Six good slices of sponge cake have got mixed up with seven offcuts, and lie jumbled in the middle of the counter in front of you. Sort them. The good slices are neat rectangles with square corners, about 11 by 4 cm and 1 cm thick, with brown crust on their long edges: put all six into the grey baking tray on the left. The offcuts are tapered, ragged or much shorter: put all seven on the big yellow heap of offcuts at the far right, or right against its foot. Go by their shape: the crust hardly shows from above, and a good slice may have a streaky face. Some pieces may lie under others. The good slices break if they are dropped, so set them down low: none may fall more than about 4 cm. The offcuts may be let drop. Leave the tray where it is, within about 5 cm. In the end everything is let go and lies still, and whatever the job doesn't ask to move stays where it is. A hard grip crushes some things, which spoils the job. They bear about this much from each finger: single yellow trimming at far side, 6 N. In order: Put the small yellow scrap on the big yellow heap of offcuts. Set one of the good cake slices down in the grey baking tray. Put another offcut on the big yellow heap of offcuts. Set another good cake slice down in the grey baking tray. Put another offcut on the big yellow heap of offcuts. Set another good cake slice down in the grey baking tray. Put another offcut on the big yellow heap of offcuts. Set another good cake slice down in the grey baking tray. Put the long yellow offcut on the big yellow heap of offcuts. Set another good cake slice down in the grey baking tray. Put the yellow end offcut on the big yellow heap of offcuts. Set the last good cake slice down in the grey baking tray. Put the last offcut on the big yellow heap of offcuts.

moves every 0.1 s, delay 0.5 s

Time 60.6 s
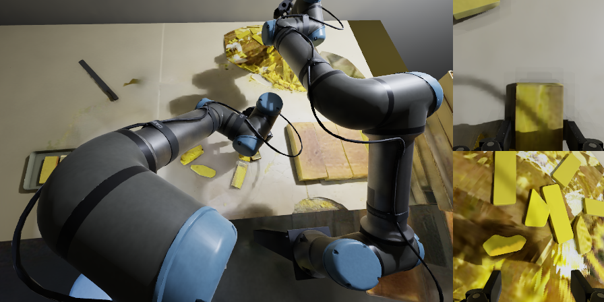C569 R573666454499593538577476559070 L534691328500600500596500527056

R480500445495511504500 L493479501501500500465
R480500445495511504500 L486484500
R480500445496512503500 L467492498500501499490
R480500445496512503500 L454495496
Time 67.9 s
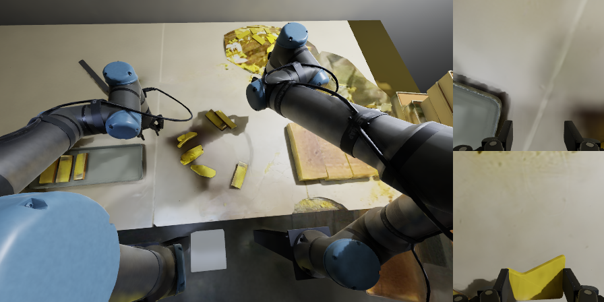C569 R545665377499599512594505466055 L430675334492599493590510542053

R527500575504500500490 L565502523499492502500
R527500574505500500490 L566502524499492503500
R526500574505500500490 L565503523499492503500
R525500571504500500490 L563502522498493503500
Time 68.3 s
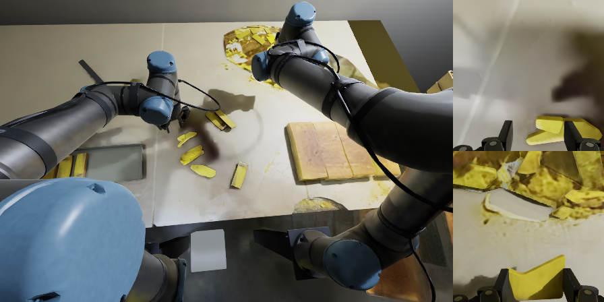C569 R555664404499598518594507467055 L453675343489599491585514550053

R525500569504500500490 L560503521499493503500
R521500557503500500490 L551505517499494502500
R518500548503500500490 L543508514499495502500
R511500530 L527510508499497501500
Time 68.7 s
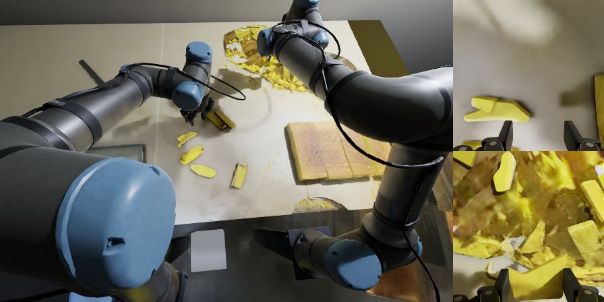C569 R564664432499597523594509467055 L477675352487599489580517558053

R508500520 L519512505
R504501508 L507509501
R503500504 L504505501
L501502500
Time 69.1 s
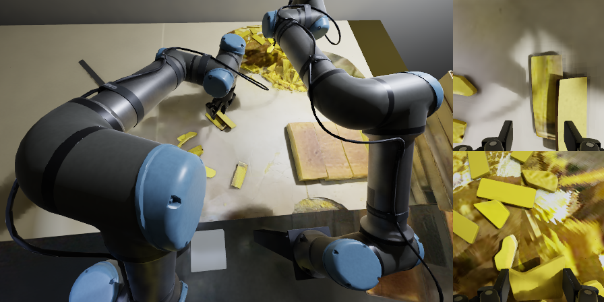C569 R572664455499596528594510467055 L497675359485598487574520564053

L501502499
R501498501 L501502499
R501498501 L501502499
hold
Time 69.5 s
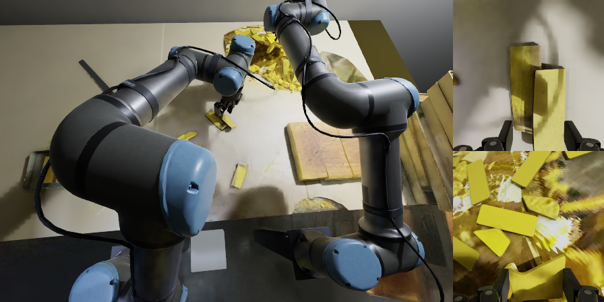C569 R574665462499596528594511467055 L503678361485598486572521566053

hold
hold
hold
R500500500501500500516 L501502502
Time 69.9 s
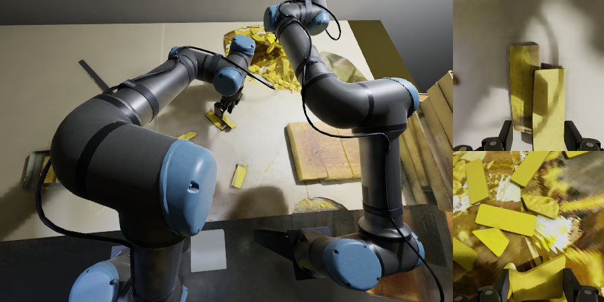C569 R574665462499596528594511467055 L503678361485598486572521566053

R500500500501500500516 L503504504
R500500500501500500516 L503513504
R500497500500500500513 L501520502
L500524500
L499523500
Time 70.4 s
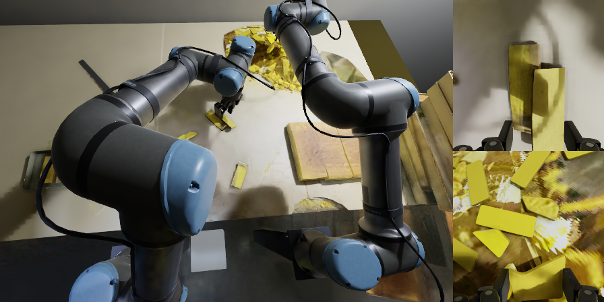C569 R575665462499596529594511467055 L503679361485598486572521566053

L500517500
L500511500
L499503500
L499499500
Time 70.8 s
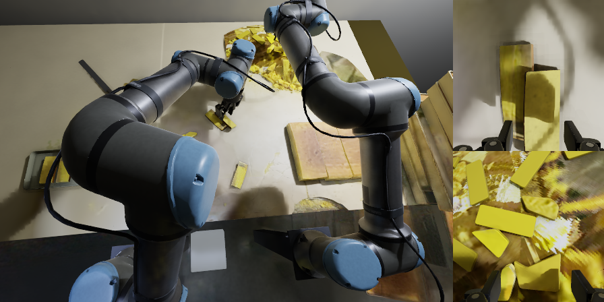C569 R575665462499596529594511467071 L504683362485598486572521566053

L499496500500499500460
L500494500500499500460
L500491501500500500460
L500489501501500500464
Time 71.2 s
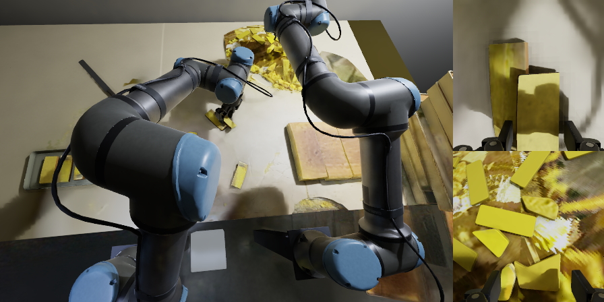C569 R575665462499596529594511467071 L504689362485598486572521566053

R495496495 L500483501501500500466
R490492490499501501500 L499477501501500500466
R477493476499503501500 L493482498500501500466
R468497466498505501500 L487490496500502499490
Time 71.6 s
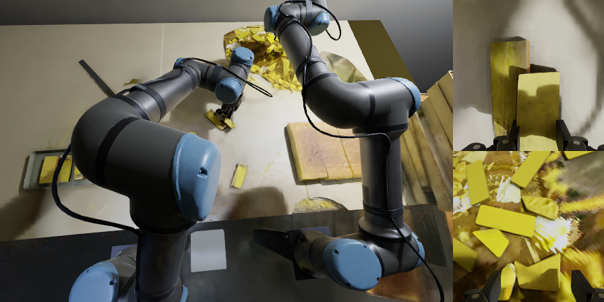C569 R575665462499596529594511467071 L504689362485598485572521566036

R455500452497506501500 L470497489501504498490
R450499447496507502500 L459497484501505498490
R445500441496507502481 L443497477501507497490
R446500442496507502481 L436497474501508497490
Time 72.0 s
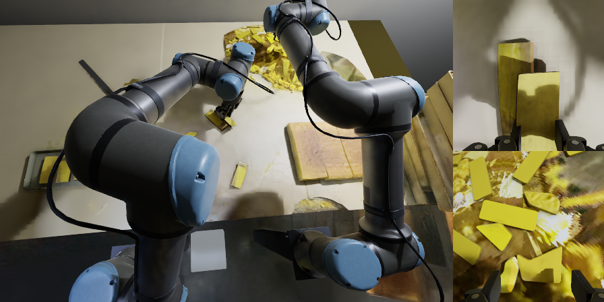C569 R572663459499596528594511467071 L504684362485598485572521566035

R445500442496507501481 L430497471502509497490
R446500442496508501500 L431497471502509497490
R445500441496508501500 L430497472501509497490
R446500442496508502500 L430497472501509497490
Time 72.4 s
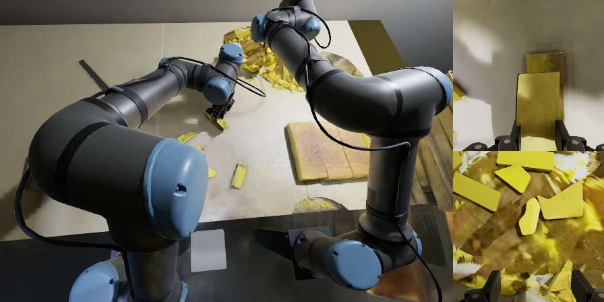C569 R554663439499597524590511458071 L491683356486598487576519562035

R446500442496507501500 L430497472501509497490
R445500441496507501500 L430498471502509497490
R445500441496507501500 L430498471502509497490
R446500441496508501500 L431498471502509497490
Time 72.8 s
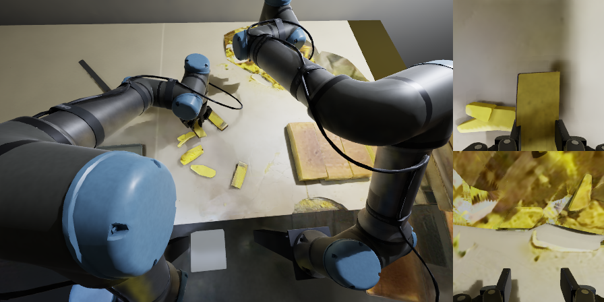C569 R534663418500598519585510449052 L465683346489599490584515552035

R446500441496508501500 L431498471502510497490
R446500441496508501500 L431498471502510497490
R445501441496507501500 L431498471502509497490
R445501441495507500500 L430498471502509497490
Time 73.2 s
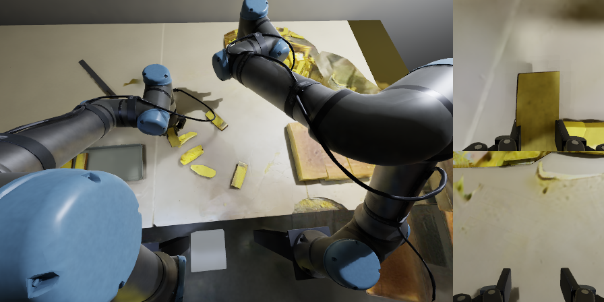C569 R517663399500599515581509442052 L443682336491599492589511544035

R446505441495507500500 L430499471502509498490
R446510441496508500500 L430499471502509498490
R448521443496508500500 L434499472502509498490
R449528445496507500500 L436498473502508498490
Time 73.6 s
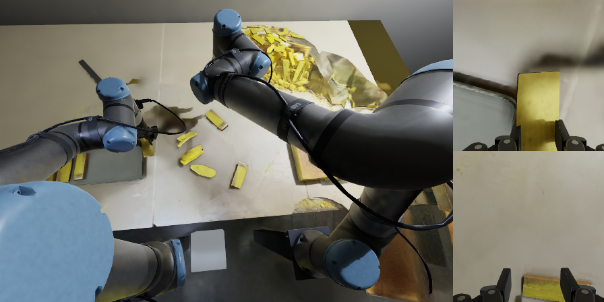C569 R497662378499599510575507434052 L418682326495600495594507533035

R458534455496506500500 L447498477502507498490
R465536461497505500500 L455498481502506499490
R478532476498503500500 L471499487501504499490
R485529483 L480499492
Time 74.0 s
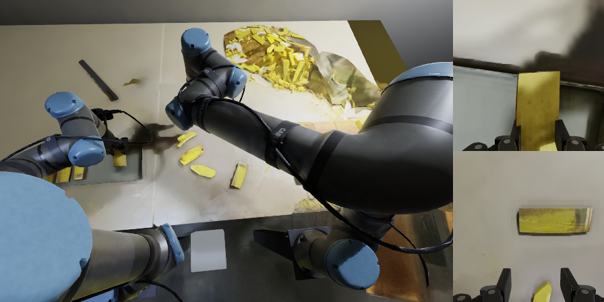C569 R477665357500600505568503427052 L393682315497600497598503522035

R494521493 L492499497
R497516496 L496499499
R500509499
R500506500
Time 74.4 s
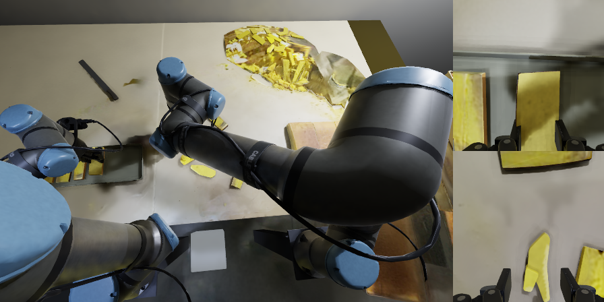C569 R462675341500600501563501422052 L374682307500600500599500513035

R500503500
R500503500
R500502500
R500502500
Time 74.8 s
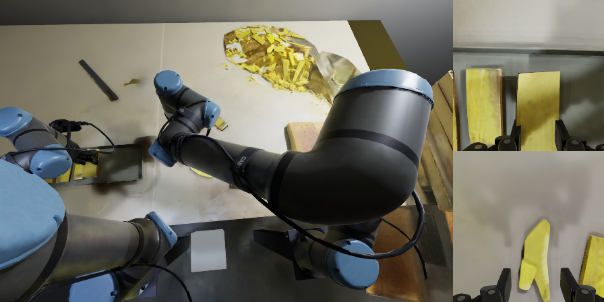C569 R460682338499600500562501422052 L371682306500600500599500513035

hold
hold
hold
hold
R499508500 L500506500
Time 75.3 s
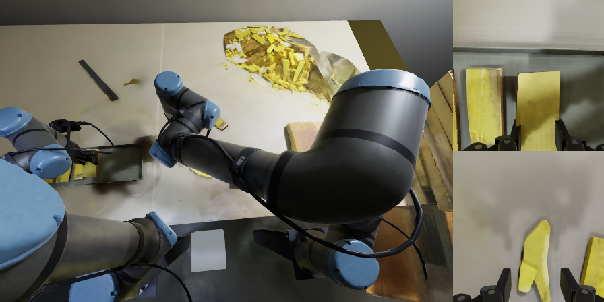C569 R460683338500600500562500422052 L371682306500600500599500513035

R498516499 L500512500
R499521499 L501517499
R500520499 L501517499
R500514499 L501512499500501499516
R500509499 L501509499500501499516
R500502499 L501504499500500500516
R500499499 L501502499500500500511
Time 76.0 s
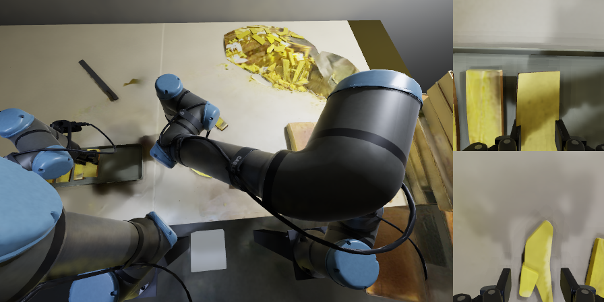C569 R459686338500600500562500422052 L370684306500600500599500513035

R500497499500501499460 L501492499
R500496500500501500460 L501484499
R499493500500500500460 L506474500
R499491500501500500465 L510471500
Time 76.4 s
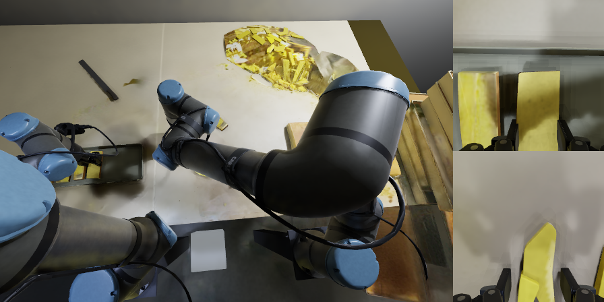C569 R459691338500600500562500422052 L370687306500600500599500512045

R500484500501500500469 L524479499500502500500
R499478501501500500469 L532491498500503500500
R504469506500499501469 L547501497500505500507
R509464511501498501490 L552501497500505500507
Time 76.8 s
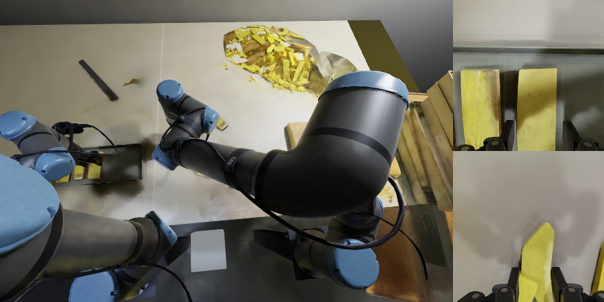C569 R459690338500600500562500421030 L371683306500600500599500512051

R523458524502496501490 L557501497500505500506
R531457534504494500490 L556501496500505500500
R544464549505493500490 L557501496499505500500
R550473555505492500490 L557501496499505500500
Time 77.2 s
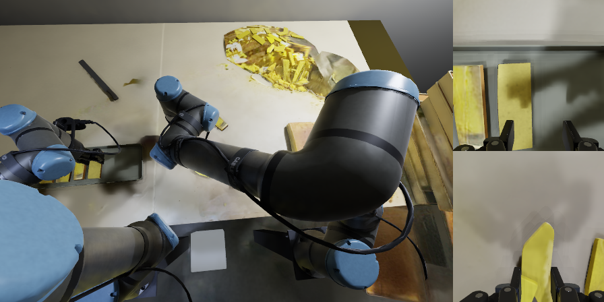C569 R460685338501600500562500421030 L379677305500600500600500509051

R555486560505491500490 L557501496500505500500
R555492559506491499490 L557501495500505500500
R555498559506491499490 L556500495500505500500
R555500559506491499490 L556501495499505500500
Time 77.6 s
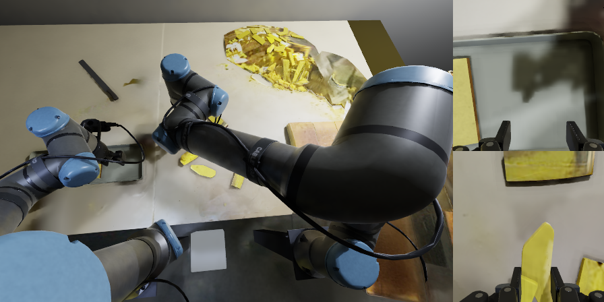C569 R468671347500600503566502425030 L399677304500600500600500503057

R555500560505491499490 L556501495500505500500
R555499559506491499490 L557501496500505500500
R555499559505491498490 L556501496500505500500
R555500559506491498490 L556501496500505500500
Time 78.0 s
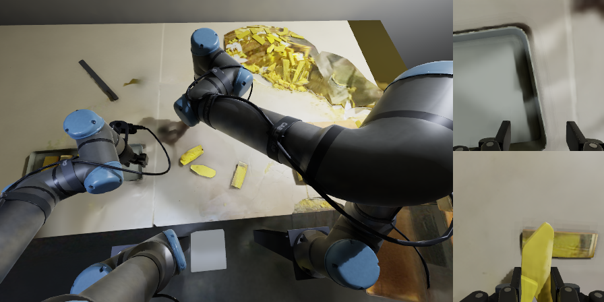C569 R488666368500600509573506432030 L420677303500600500600500496057

R555500560505491498490 L556501496500505500500
R555500559506491498490 L557501496500505500500
R555499559505491498490 L556501496499505500500
R555500558506491498490 L556501496499505500500
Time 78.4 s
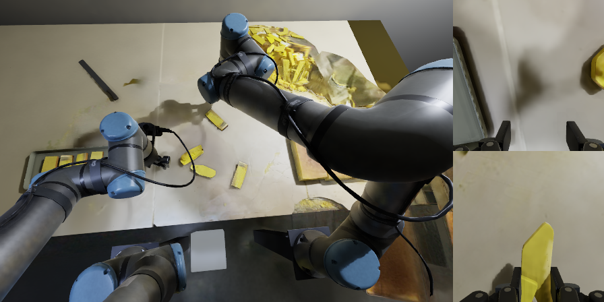C569 R511666392500599517582510443030 L443677301500600500599500489057

R555500559505491498490 L556501496499505500500
R555500559505491497490 L557502496500505500500
R554499559505492497490 L556502495500505500500
R555500558505492497490 L556502495500505500500
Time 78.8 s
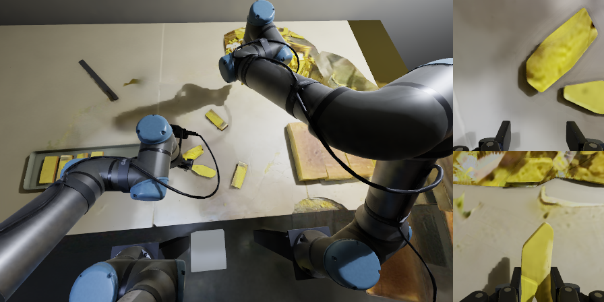C569 R528666411500597523587511452030 L461677300500600500599500484057

R555500558506492497490 L556501496500505500500
R555501559505491497490 L556501496500505500500
R553501556505492497490 L554501496500505500500
R551500554505492497490 L552502495499504500500
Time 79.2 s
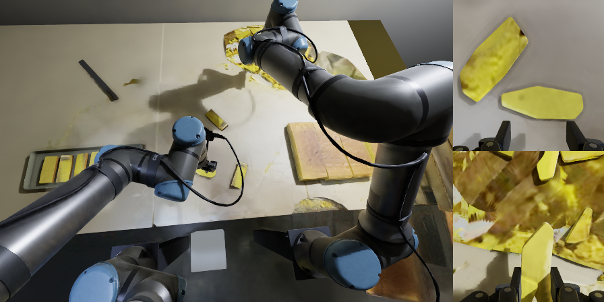C569 R548666433500596529592511463030 L481677299500600500597500477057

R542500544504493497490 L543509496499503500500
R535500537503494497490 L536517497499503500500
R523501524502497498490 L523518498
R515501516 L516514498
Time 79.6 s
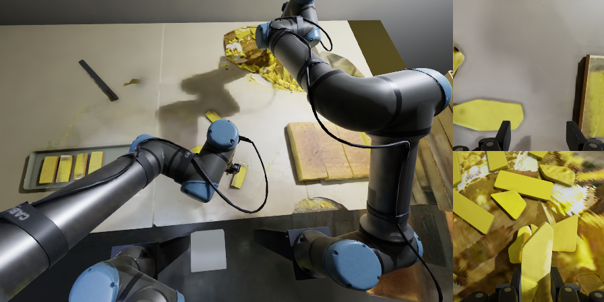C569 R568666454500593536596510473030 L501677298500600501596500471057

R506501506 L506507498
R502500503 L503504499
hold
hold
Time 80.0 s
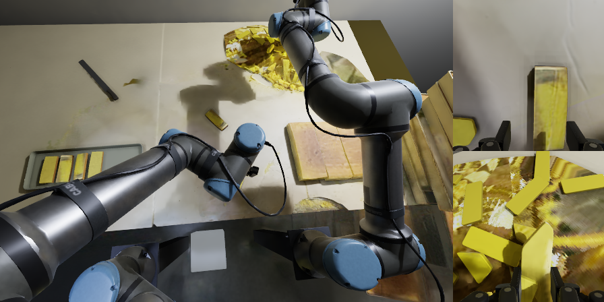C569 R585666471501591540598507482030 L517681297500600500594500467057

hold
hold
hold
R500501500500499500530 L500508499
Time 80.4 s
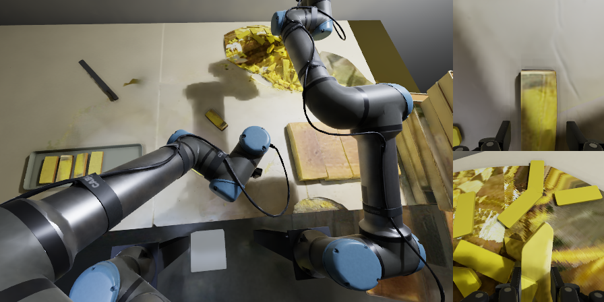C569 R586666473501591541598507482030 L519683296500600500594500467057

R500501500500499500530 L500516498
R500500500500499500530 L500521498
R501500500500500500523 L500519499
R501500499500500500509 L500513499
L499509499
L499503499
R500495501 L499499499
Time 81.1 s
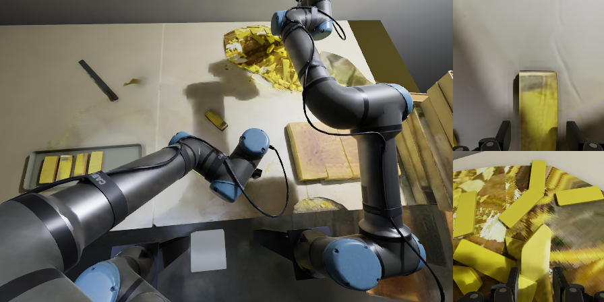C569 R586666473500591541598507483043 L519686296500600500594500467057

R496492495500499500500 L499496499500500500460
R492490488499498499500 L499494500500500500460
R481493471498494498500 L500493500501500500460
R473497459497492497500 L500491500500500500460
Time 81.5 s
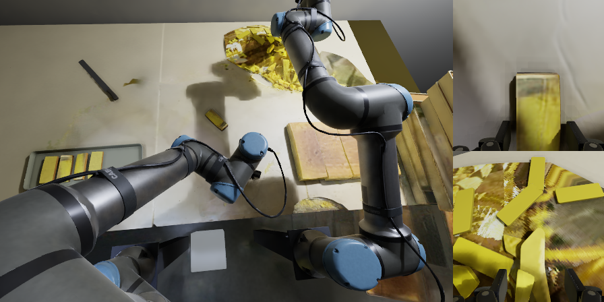C569 R586667473501592540598507483059 L519691296500600500594500467057

R465500443496489496500 L500485501501500500467
R460499437496488495500 L499479501500500500467
R457500431496486494500 L493481502501499500467
R456499431496486495500 L486486502
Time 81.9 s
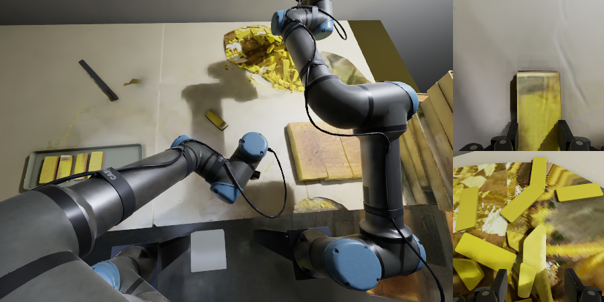C569 R584665470500592540599506484059 L519690296500600499594500467037

R457500430495486495500 L468493503500497500490
R457500430495487496500 L454496504500496500490
R457501431495487495500 L436499505500494500490
R457501431495486496500 L429499506500493500490
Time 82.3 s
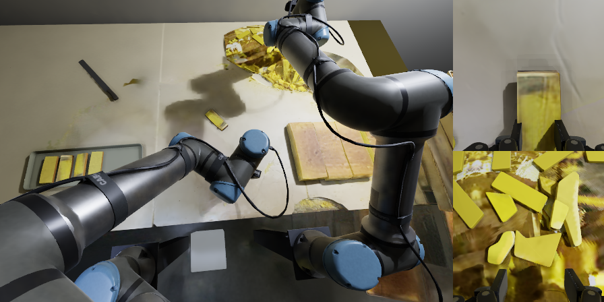C569 R570664447500594535600500500059 L519684296500600500594500467034

R457501431495486496500 L423499506500492500490
R457500430495486496500 L423499507500492500490
R456500430495486496500 L423499506500493500490
R457500430495486497500 L423499507500493500490
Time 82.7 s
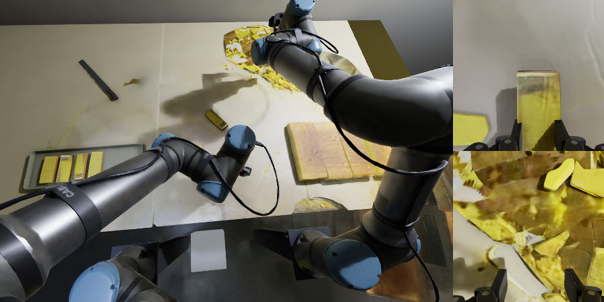C569 R556664424500595530599495515059 L507682297500600500596500470034

R457501430495486497500 L423499506500492500490
R457501430495486497500 L423500506501492500490
R457501430495485497500 L423500506500492501490
R458501430495486498500 L423500506500493501490
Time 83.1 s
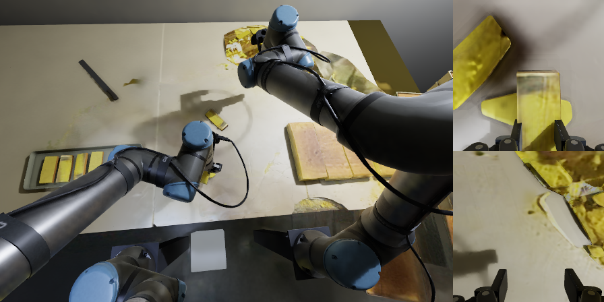C569 R540664399500597524594492532059 L480682299500600500598500480034

R457501430495486498500 L423499506500493500490
R457501429495486498500 L423499505500493500490
R458501430495485498500 L423499506500492500490
R458501429495486498500 L423500506500492500490
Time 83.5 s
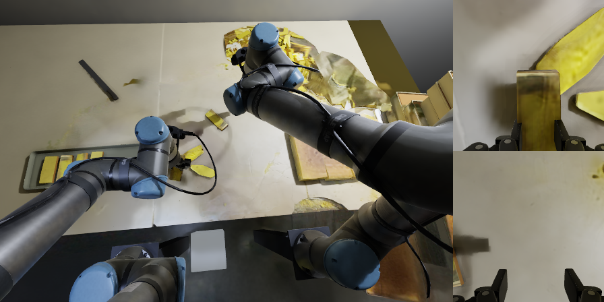C569 R524664374500598518587491549059 L452682302500600500599500489034

R458504430495486499500 L426500505500493500490
R458507429495486499500 L429500505500493500490
R460518432495486499500 L441500505500494500490
R461527435496487499500 L450500504500495500490
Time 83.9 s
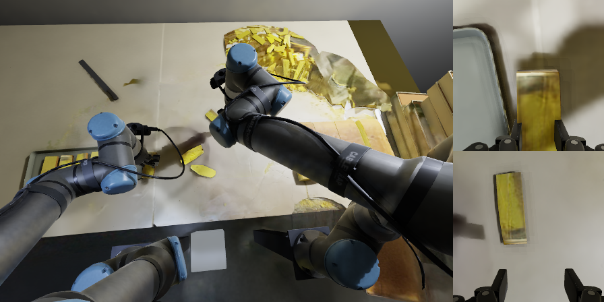C569 R509664349500599512576492565059 L424682304500600500600500499034

R467534446496489499500 L468500503
R473535455497491499500 L478500502500498500490
R483532471497494500500 L491500500
R490528480498496500500 L496500499
